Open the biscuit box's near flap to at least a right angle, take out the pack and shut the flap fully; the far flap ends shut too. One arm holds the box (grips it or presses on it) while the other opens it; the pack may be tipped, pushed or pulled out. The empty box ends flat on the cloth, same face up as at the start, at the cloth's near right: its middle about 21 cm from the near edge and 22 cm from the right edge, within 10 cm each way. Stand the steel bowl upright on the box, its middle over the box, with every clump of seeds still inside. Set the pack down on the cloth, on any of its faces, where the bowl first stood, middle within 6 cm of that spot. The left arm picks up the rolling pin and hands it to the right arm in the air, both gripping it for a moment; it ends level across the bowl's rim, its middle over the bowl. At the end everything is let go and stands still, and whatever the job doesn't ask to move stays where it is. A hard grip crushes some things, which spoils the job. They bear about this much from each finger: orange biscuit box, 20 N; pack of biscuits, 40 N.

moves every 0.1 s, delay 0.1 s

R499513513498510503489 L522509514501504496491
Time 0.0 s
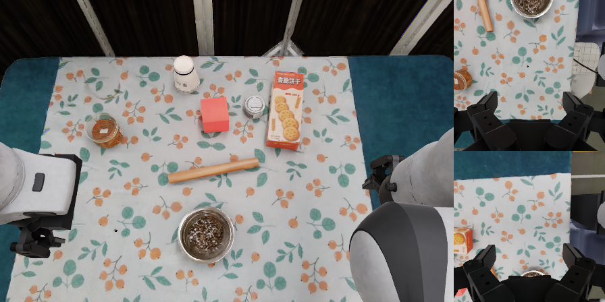C569 R561634271501600501496501400085e557550152 L433637272499600500500500400085e432550155

R499525526495521506489 L545519528501508493491
R498538538492530509481 L565528540502511489484
R498546546490534510490 L575535546500513488491
R498550551488536511480 L577538549500514488484
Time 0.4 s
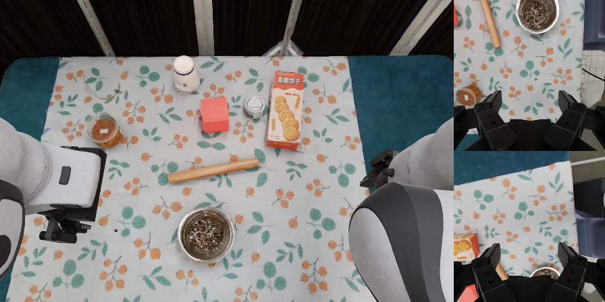C569 R560639275495600499478498402069e557547160 L445640278506600504493504400070e430548161

R498551554488537511489 L576538551499514488491
R498550554488537511479 L575538553500514488484
R498549554489537511487 L575538554500514488491
R499548554489537511479 L575538554500514488484
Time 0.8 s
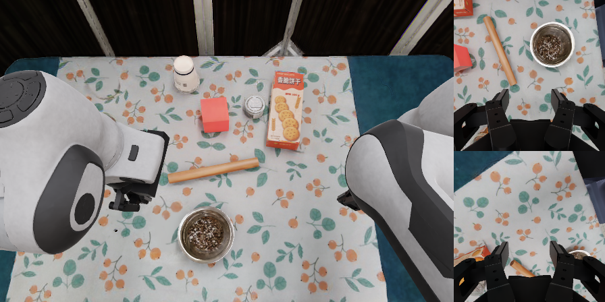C569 R559652288483598494446486417049e558543183 L468650291519598503480507402052e431543181

R499548554489537510486 L576538554501514488491
R499548553489537510479 L576538555501514487484
R498549553489537510485 L577538555501514487491
R498550553489537510481 L577538556502514487483
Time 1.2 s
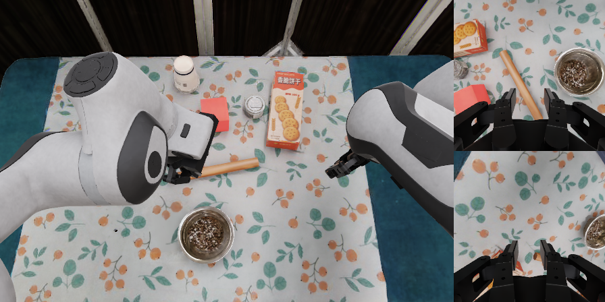C569 R559664302470595494422472443026e560544204 L490659303531595501468511406034e438544204

R499550553489537510489 L577539557502514488491
R500548551490535510481 L578539557502514488484
R500546548491533509490 L579539557502513487491
R500541542492529508490 L576538555502513487485
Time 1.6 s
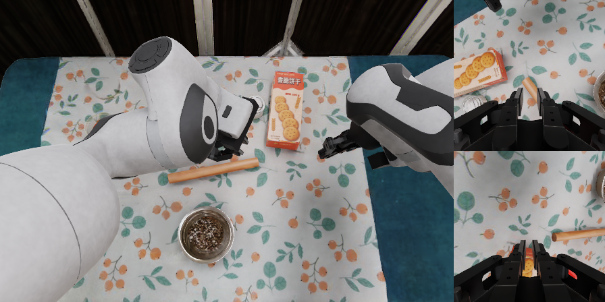C569 R558677315459591499412460476007e563550221 L512668316542591497457517411016e448551224

R500537537493526507500 L573537554502512487492
R499531531494521506500 L564535548502511488489
R499526526495518505500 L556534542502510488495
R500520521496513504499 L544531534501508490500
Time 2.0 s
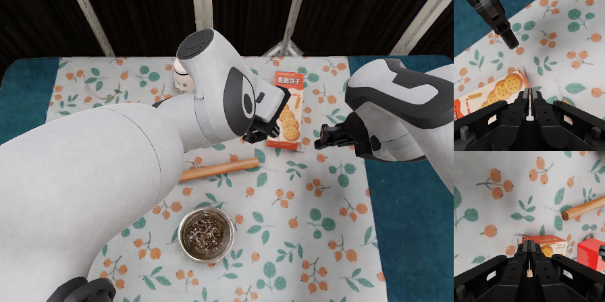C569 R558686324453588504412453501001e565556232 L532678329550586494449524417002e456564241

R500516516497510503499 L535528527500507491500
R500511512498507502499 L524521520499505492500
R499508509499505501499 L517515514499504493500
R499506507499504501499 L511508509499503494499
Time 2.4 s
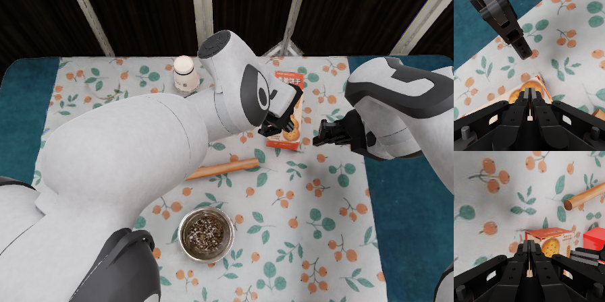C569 R559689327451587506413451509001e565559236 L541686335554584492446528421001e460575250

R498506506499503501499 L507503506499503495499
R498506505 L505500503499502496499
R498506505 L504499501499502497499
R499506504 L504499500498502497499
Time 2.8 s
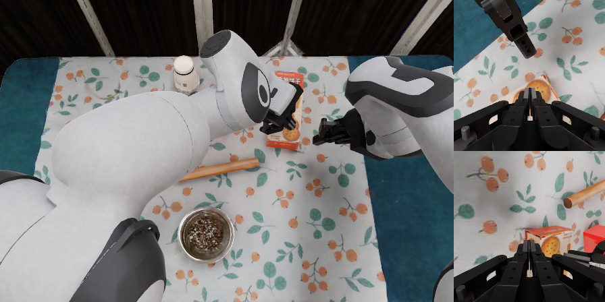C569 R558690327451587506414450510001e565559236 L542687337556583492446529421001e460578252

R499505503 L504500499498502497499
R500503502 L503501500499501497499
L501502500
hold
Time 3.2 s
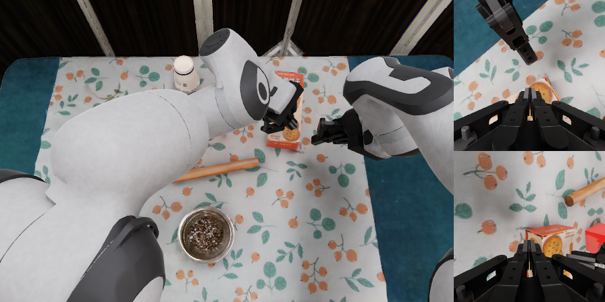C569 R558691328450587506414450512001e566560238 L543687337557581490445529422001e460578252

hold
hold
hold
R500499498
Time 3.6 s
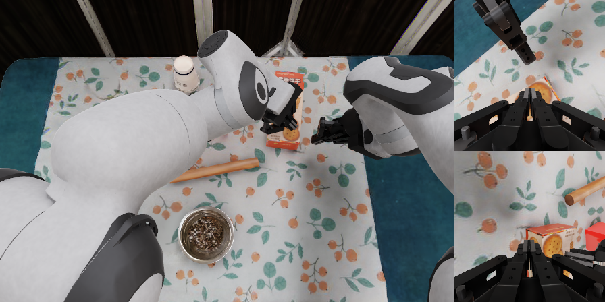C569 R558691329450587506414450512001e566560238 L543688337558581490445530422001e459579253

R500499498
R500499498
R500499498
R500499498
R500499498
R500499498
hold
R500499498
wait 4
R497512500501499500499 L498508499
R494525501 L497517498
R492536502 L498520498
R492544503502498500499 L498522499
R494540504 L499520501
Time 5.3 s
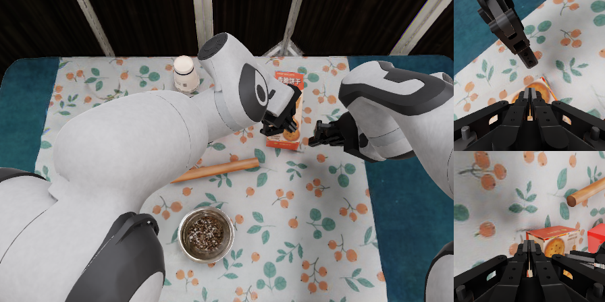C569 R557695328450587507414450512001e566561239 L543690336558581489445529422001e460579253

R495532504 L500518503
R497523506 L501519505
R497517509 L502522506502499501499
R497515510 L501528507503499502499
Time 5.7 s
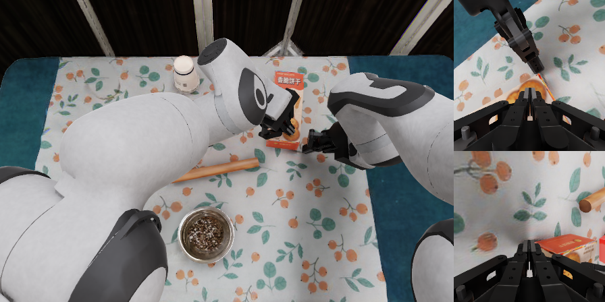C569 R555703327451587506414450511001e566565243 L542693336558581489445529421001e460580254

R496515510 L501534508503499502499
R495513510 L501534508503499502499
R494511510 L501534508503499502499
R493510511 L501534508503499502499
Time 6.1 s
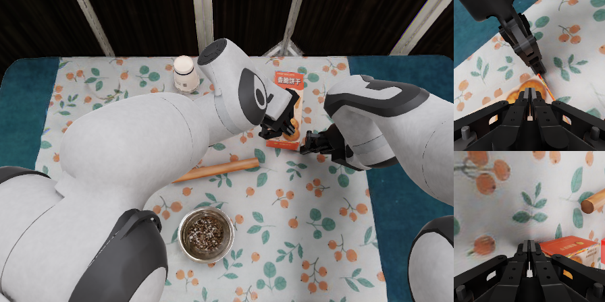C569 R553705327451587507414450511001e566566244 L542693336558581489445529421001e460581254

R493509511501499499499 L501534508503499502499
R488507510500498501499 L501534508503499502499
R484505510499498502499 L501534508503499502499
R478504509499498504499 L503533507503499502499
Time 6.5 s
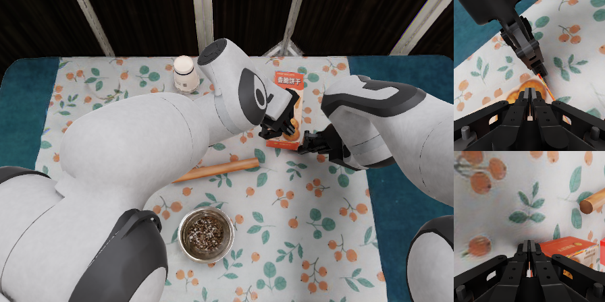C569 R552705327451587507414450511001e565566244 L543693336558581489445529421001e460581254

R471502509498498505499 L505533507503499502499
R470502502497497505499 L506532507503499502499
R468501494497496506499 L508532506503499501499
R467501487496496506499 L510532506
R466500480495495506499 L511531505
R466498474495494506499 L511531505
R467496469496494506499 L510531505
R469492467496492506499 L510531504
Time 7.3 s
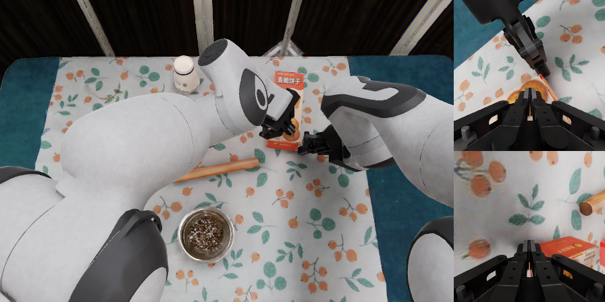C569 R552705326450587506414450511001e565566244 L543693336558581490445529421001e460581254

R471488468497490505499 L509531504
R476485475498486504499 L509531504
R483484483499483503499 L509532503
R487482491500479502499 L507532503
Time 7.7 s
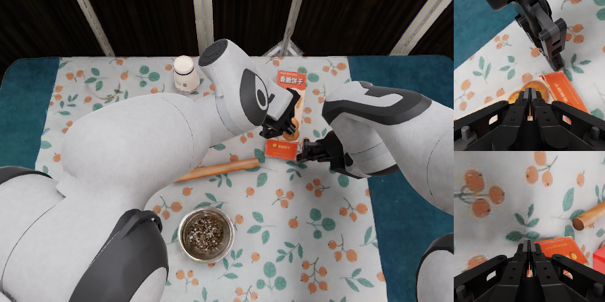C569 R551703320449586504414449508001e565562241 L543693337558581490446530421001e460581254

R489480497500476502499 L505532503
R490478501500477502499 L504532503
R490478504500479502499 L502533503501500502499
R491479507500483502499 L500533504
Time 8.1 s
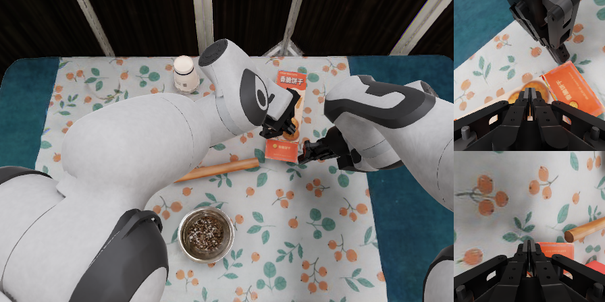C569 R550698318450586495414450492001e565561239 L543693337558581490446530421001e460581254

R492481507499487501499 L499533504
R491483507499490501499 L498533504501500503499
R491487506499492502499 L498533504501500503499
R490487506499493502499 L498533504501500503499
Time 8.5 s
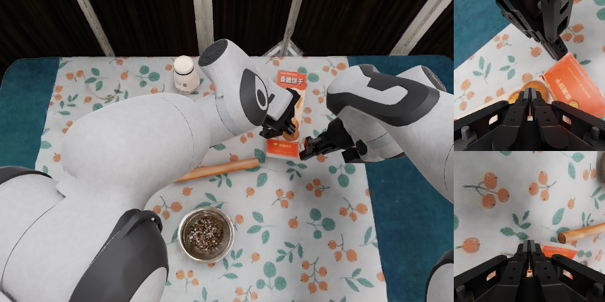C569 R551694319451586490415450482001e565560238 L543693337558581490446530421001e460581254

R490487506499494502499 L498533504501500503499
R490486506499494501499 L498533504501500503499
R490485506499494501499 L498533504501500503499
R489487505499494501499 L498533504501500503499
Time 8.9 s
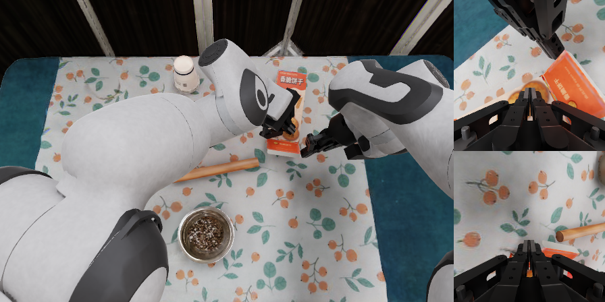C569 R551692320451587489416450480001e565560238 L543693337558581490446530421001e460581254

R489489503498495502499 L498533504501500503499
R488492501498496502499 L498533504501500503499
R488493500497496502499 L498533504501500503499
R488494499497496502499 L498533504501500503499
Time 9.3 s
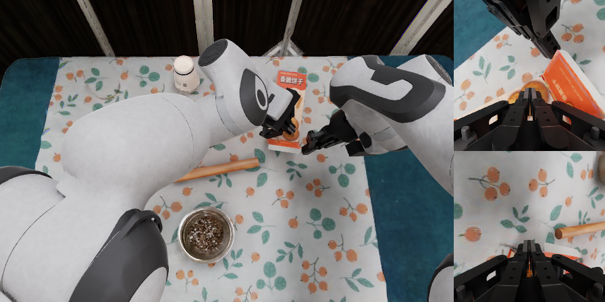C569 R551690321451587489416450479001e565560237 L543693337558581490446530421001e460581254

R488494499497496502499 L498533504501500503499
R488494499497496502499 L498533504501500503499
R488494499497496502499 L498533504501500503499
R501494498501489502499 L498518504502499506499
R514494496505483503499 L497503504503497509499
R516494496505483503499 L497502503503497509499
R527496498508481502499 L494489503504496512499
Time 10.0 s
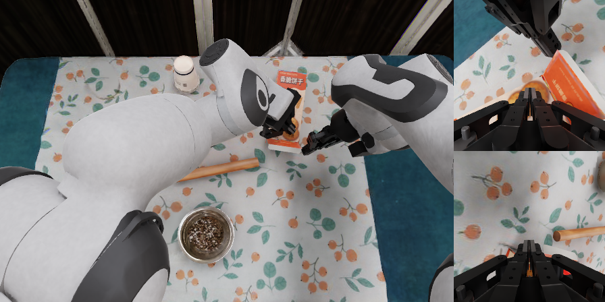C569 R551690321451586488418450473001e565560237 L543693337558581491446529421001e460581254

R535499500510478502499 L490477502504495513499
R535502507511475502514 L475478502504494514499
R532505514512474502511 L462484500504493515499
R525509524512474502524 L449495498503493515499
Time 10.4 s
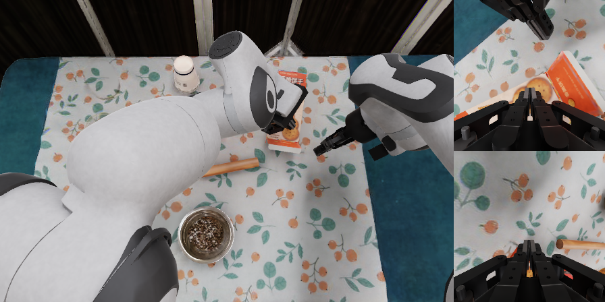C569 R560688320451587489427453451004e568560237 L541688339549587496446527421001e463577250

R518514531512474503520 L443504497503493515499
R511515527508479502512 L455506496503494512499
R509518530508479502517 L464511495503495510499
R510519532509477502513 L471515494503496509499
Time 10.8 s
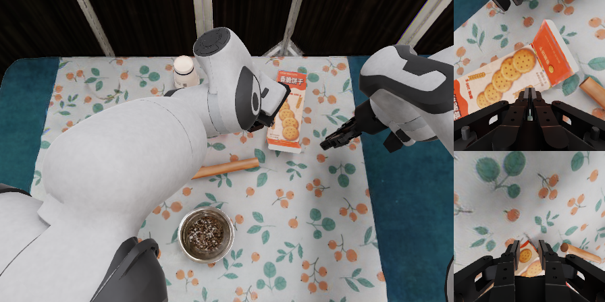C569 R565689326452587491440459431026e571563240 L527689340540592500447523418001e461572247

R512519537510475503525 L480523494502497508499
R514520539511473503516 L487530495502497506499
R515521541512473503527 L494534497501498505499
R515522541512473503521 L498537500501499504499
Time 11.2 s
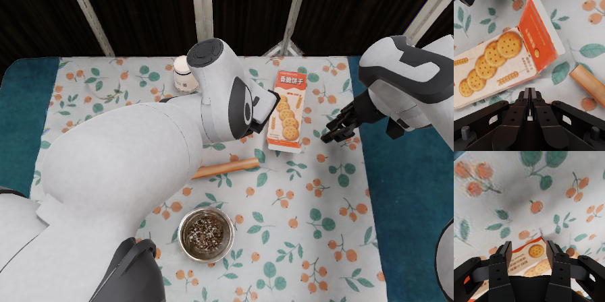C569 R567692335452588491457468416049e573568245 L522694338536593502448522417001e461572247

R514522541512473503526 L507530499500495503499
R513522540512473503518 L514521499499492502499
R508524536512473503519 L522511498498489501499
R504527531513473503514 L527504498498487500499
